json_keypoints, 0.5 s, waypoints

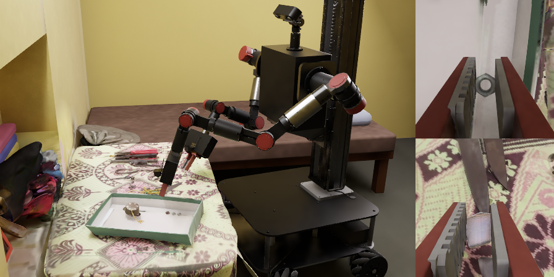R 457 -51 70, 61 24 -76, 37 -93 0, 13. L 616 174 85, 28 -13 -95, -42 -91 0, 11. Camera 992 1675 855, -32 -88 -34, -94 34 0
{"right": {"points": [383.7, -80.3, 161.2, 450.5, -35.8, 70.4, 462.8, -66.6, 70.4]}, "left": {"points": [582.3, 190.2, 199.2, 609.8, 160.5, 85.2, 622.7, 188.4, 85.1]}}

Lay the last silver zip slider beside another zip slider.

{"right": {"points": [357.7, -84.6, 109.4, 426.0, -45.6, 18.2, 433.7, -64.1, 18.2]}, "left": {"points": [595.3, 195.5, 140.6, 624.8, 171.0, 26.5, 633.1, 189.1, 26.5]}}
